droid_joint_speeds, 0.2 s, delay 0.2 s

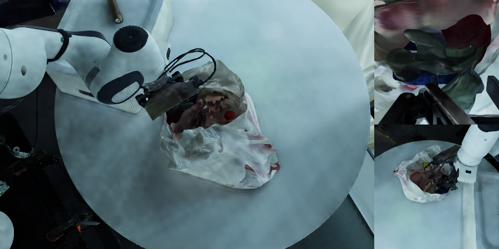R joints 28 32 -20 -117 8 153 -85, 618 67 68, 12 -10 -99, -99 2 -12, 62. Camera 486 -264 1014, 15 24 -96, 85 -53 0

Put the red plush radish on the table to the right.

[-0.02, 0.00, 0.02, -0.01, -0.04, 0.03, 0.01, 0.93]
